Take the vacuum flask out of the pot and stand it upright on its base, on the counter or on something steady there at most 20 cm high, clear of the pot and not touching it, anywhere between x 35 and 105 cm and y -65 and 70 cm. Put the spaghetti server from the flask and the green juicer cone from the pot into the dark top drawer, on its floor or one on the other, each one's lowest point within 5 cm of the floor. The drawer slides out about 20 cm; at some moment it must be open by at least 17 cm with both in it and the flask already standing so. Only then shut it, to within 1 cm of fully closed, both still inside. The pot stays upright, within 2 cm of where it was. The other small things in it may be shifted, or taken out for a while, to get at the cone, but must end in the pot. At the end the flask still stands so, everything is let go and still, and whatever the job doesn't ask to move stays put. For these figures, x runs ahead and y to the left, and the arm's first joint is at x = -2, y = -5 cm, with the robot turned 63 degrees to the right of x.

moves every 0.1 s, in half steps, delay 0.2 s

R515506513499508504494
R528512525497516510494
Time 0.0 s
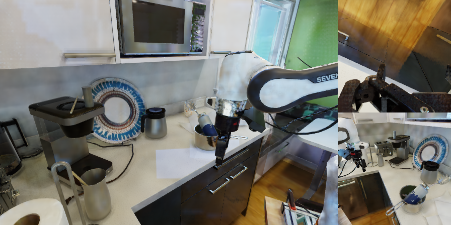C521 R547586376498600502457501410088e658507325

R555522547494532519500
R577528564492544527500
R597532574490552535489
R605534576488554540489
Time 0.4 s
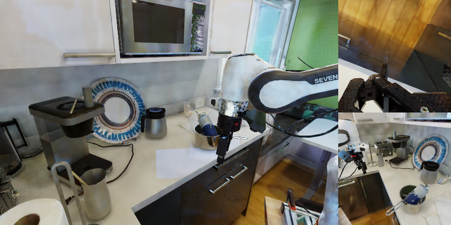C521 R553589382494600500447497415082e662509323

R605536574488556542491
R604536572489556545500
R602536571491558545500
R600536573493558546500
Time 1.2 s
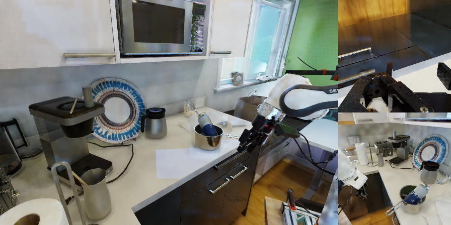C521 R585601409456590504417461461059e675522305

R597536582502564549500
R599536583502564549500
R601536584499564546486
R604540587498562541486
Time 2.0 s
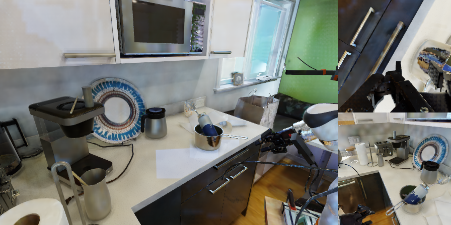C521 R616611434434562542438423515045e680528303

R577598629482550513485
R560612636483546508485
R537618632488536505488
R516616623493530502500
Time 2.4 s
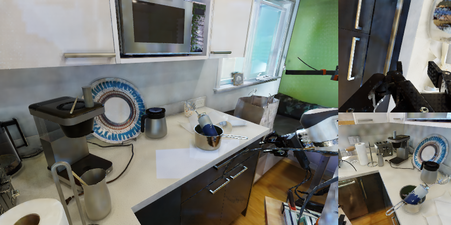C521 R629626453442559557456419539032e692532325

R500598606499522504500
R492584591504518507500
R492564571505514510500
R495550559506510508500
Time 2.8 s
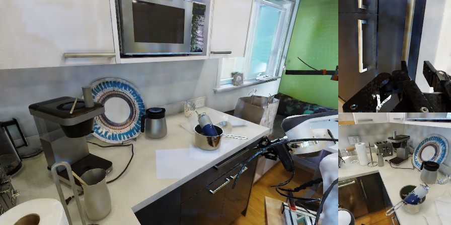C521 R629641467450561561460421547030e702543349

R497534545507508506500
R500524535507506504500e524576526
R501514525506504502500e517554513
R503510518
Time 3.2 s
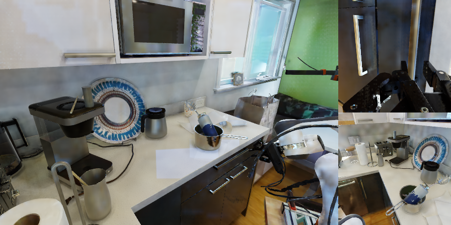C521 R628646472450559564465419547030e706552357

R505508512
R505508510
R504508507
R505508506
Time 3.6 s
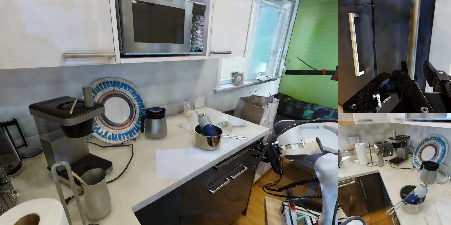C521 R627646473450557565466418546030e707557358

R503506505
R501506504
R501504504
hold
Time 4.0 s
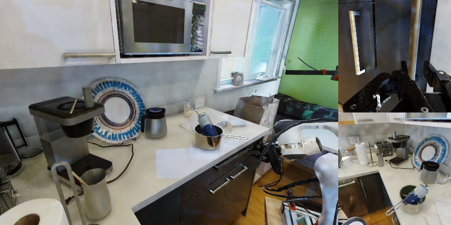C521 R628647474451558565465418546030e707558358

hold
hold
hold
hold
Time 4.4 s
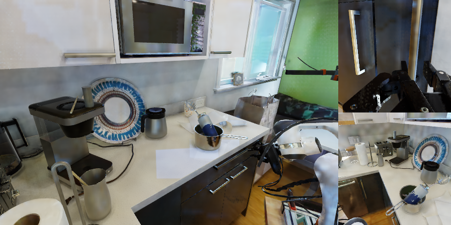C521 R628648475451558565465418546030e707559361

R490508512
R481516524
R470526537
R463530548
R465530548
R471524544
R482518534
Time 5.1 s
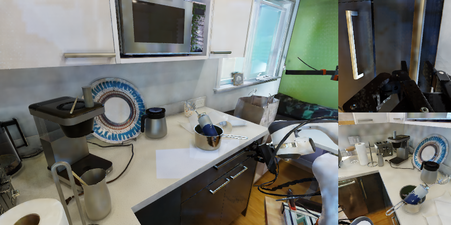C521 R623651479451559564465419547030e706562367

R490510528
R497504518
R500498513
R502496507
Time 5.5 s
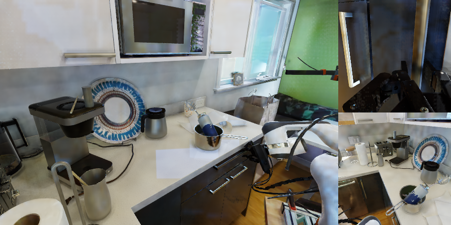C521 R620654483451559564465419547030e705566372

R503496505
R501496504
R501494504
R501496504
R501496502
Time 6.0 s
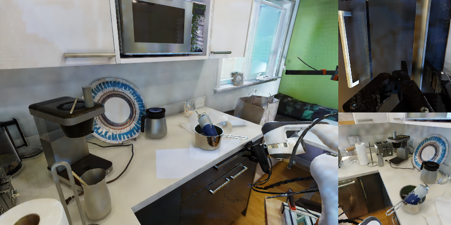C521 R620654484451558565465419547030e705567373

R502498501501500502470
R500498500501500502470
R500498500499500502472e501494498
R501498498499500502482e499492498
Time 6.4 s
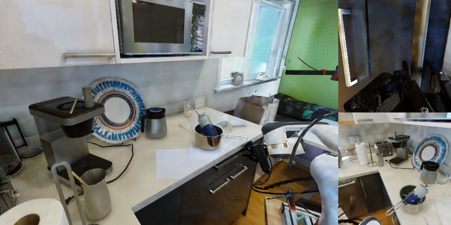C521 R620654484451557565465418545018e705567373

R502498499499500502483
R502498499499500502483
hold
hold
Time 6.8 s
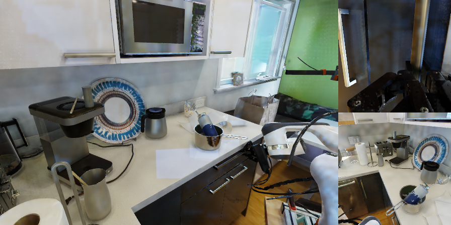C521 R620654484451557566465418545017e705567373

hold
hold
hold
hold
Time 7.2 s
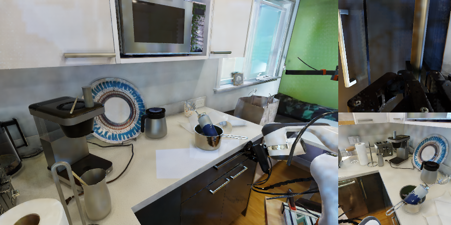C521 R620654484450557566466418545017e705568372

hold
hold
hold
R516498480
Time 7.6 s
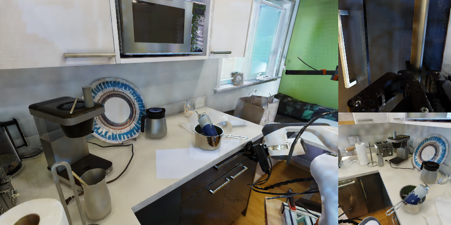C521 R620654484450557565466418545017e705567372

R530498461
R554498430
R574498403
R591498383
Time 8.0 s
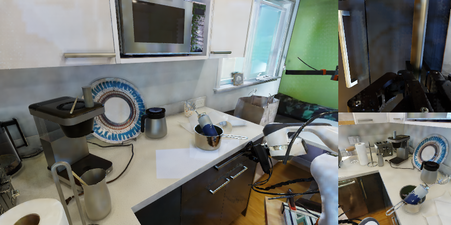C521 R622654482449557565466418546017e707566367

R598498372
R598498372
R594498377
R583498393502502494490
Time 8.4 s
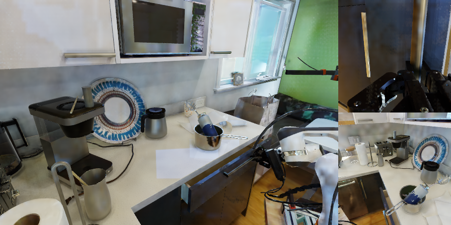C521 R634654466448556565467417546017e710562349

R571498408502502494490
R554498430502500494490
R542498448502500494490
R528498467502498494490
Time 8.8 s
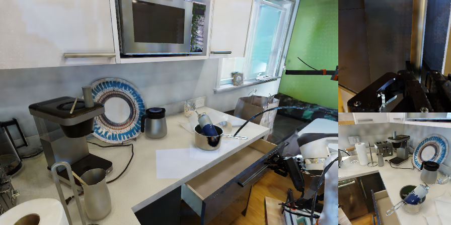C521 R645654451449556565468417546017e709556329

R519498476502498494490
R512498489502498494490
R506498493502498494490
R505498497502498494490
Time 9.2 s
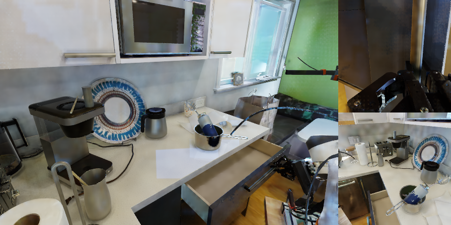C521 R649654447449557565468418547017e707553322

R502498499502498494490
R502498499502498494490
R502498499502498494490
R502498499504498495490
R502498499504498495490
R502496499504500495514
R502496501503500497514
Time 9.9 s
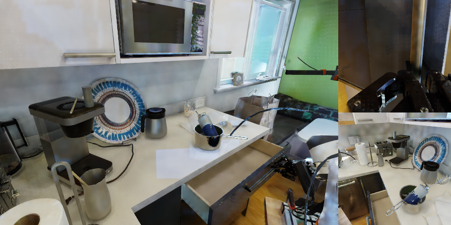C521 R649654446449557565467418547017e706552322

R502496501502500499514
R499496502502502501506
R494496505
R494496507
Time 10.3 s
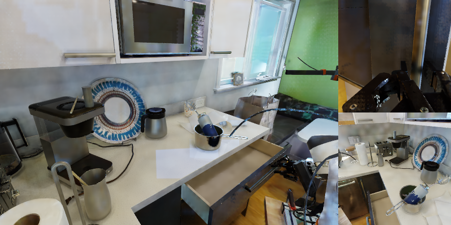C521 R650654446450558565465418546031e706551321

R494496507
R496498507
R498498508
R498498508
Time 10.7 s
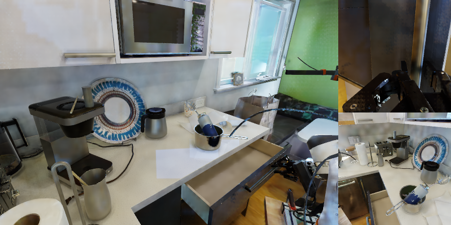C521 R650654446451558565465418546031e706552321

R496498507
R498500506
R498500506
hold
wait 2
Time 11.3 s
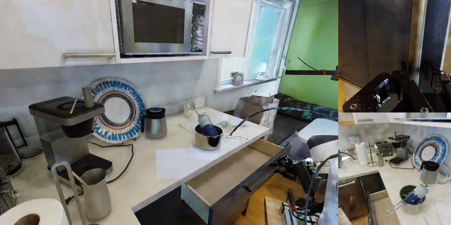C521 R649653446450557566466418546031e706553321

hold
hold
hold
hold
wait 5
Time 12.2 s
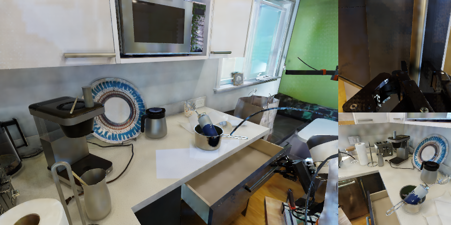C521 R650653447450557566466418545031e705551319

R511484482
R522470467
R528428462500490492514
R527392458501482484514
R508356473503470470511
R486346485500462456500
R465364490497460447516
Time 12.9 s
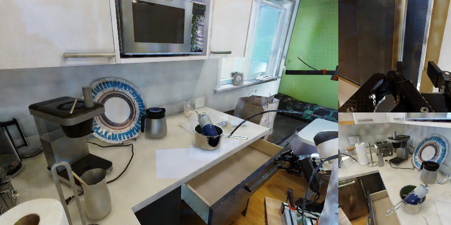C521 R654637448449552568461415536045e698544313

R459380496494460442516
R454390507495462438513
R456392516498464437500
R442402529498462435516
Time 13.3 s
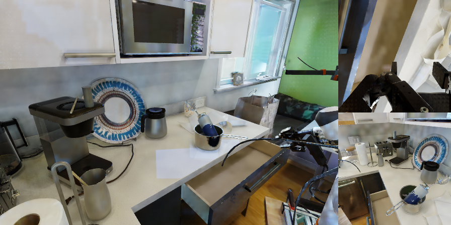C521 R647608452450560563435426518061e682527307

R427410537497462432516
R404436545492462433514
R389460553488464434505
R373492557484464441500
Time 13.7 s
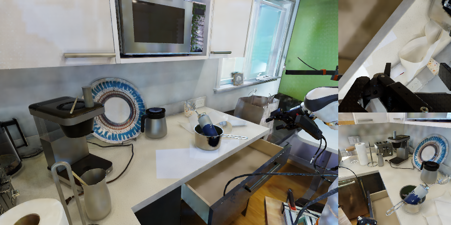C521 R631584459458570557412452495077e669516310

R361514563482466447500
R355532568482466453511e391430645
R353540569483466458511e384442647
R352542571484468462508
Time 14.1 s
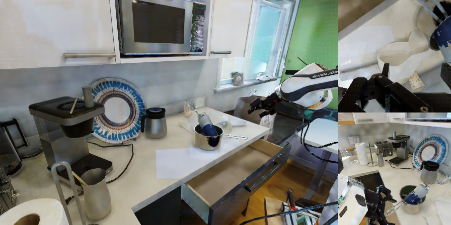C521 R609579466464579550407471478079e659509321

R350542573485466466500
R356540573489468468500
R365540571491470468500
R385540564494474469500
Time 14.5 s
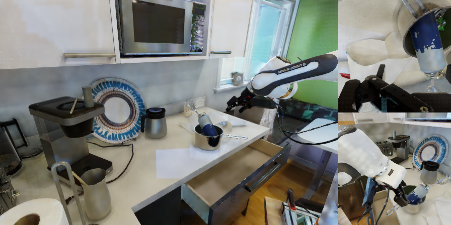C521 R584579474467585542409483462088e646503338

R402540557494478471500
R430540546493482473500
R451538540494486477500
R473538530493490481500
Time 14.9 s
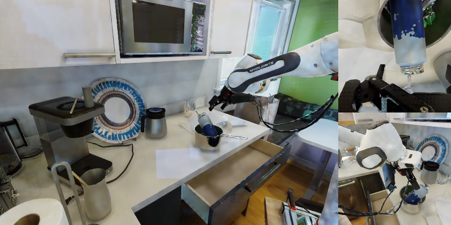C521 R564579481472587539413494451088e633502349

R487538523492494485500
R502538515491496487500
R510536509491498489500
R513538504492500491500
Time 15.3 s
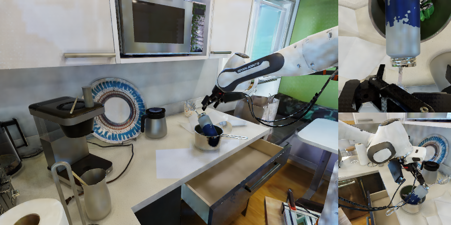C521 R558579485474588539415499447088e627503354

R516538503492500491500
R516538503492500491500
R516538503492500491500
R515534504492500493500
